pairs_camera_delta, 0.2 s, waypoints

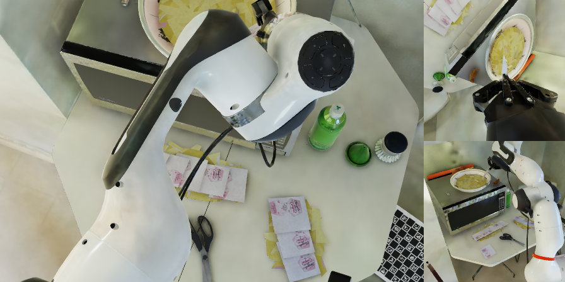R 97 -199 867, -10 -32 94, -47 -82 -32, 2. Camera 1218, -2 -34 -94

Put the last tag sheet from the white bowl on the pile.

position x=+3 y=+3 z=-9 rotation rx=-0.3 ry=-0.1 rz=-0.1 grip=-1
